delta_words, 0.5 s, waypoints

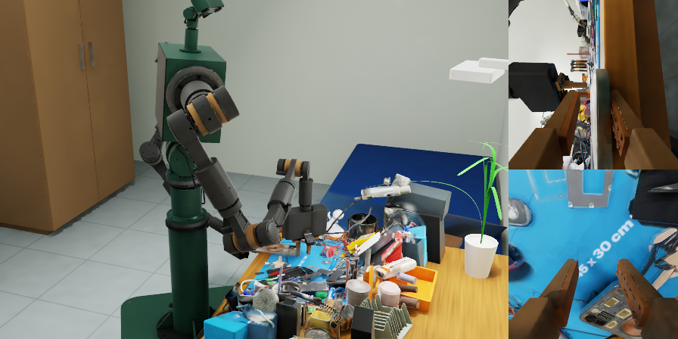R 157 885 1661, 0 100 0, -94 0 -34, 27. L 2 912 1744, 62 0 -79, 0 100 0, 20. Base. Head -30 60. Camera 922, 0 34 94, 100 0 0

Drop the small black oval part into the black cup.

R right 31 up 5 near 6 cw 43 open 1 L right 0 close 20 B500500500 E500500
